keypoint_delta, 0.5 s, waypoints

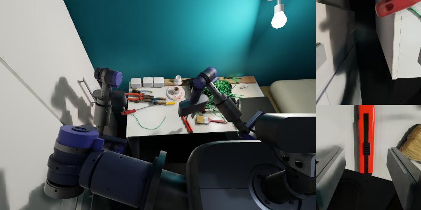R 186 860 496, 0 100 0, 93 -1 37, 39. L -245 826 524, 1 100 2, 100 -1 -2, 90. Camera 943, 0 83 56, 100 0 0

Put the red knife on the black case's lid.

R500560496504501502496501497 L500500500
